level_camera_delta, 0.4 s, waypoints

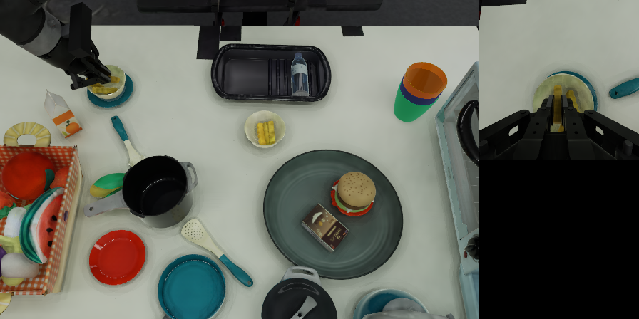R -289 686 565, 34 92 21, 7 20 -98, 9. Camera 743, 0 88 47, 100 0 0

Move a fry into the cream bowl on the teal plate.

R504458499500500500514
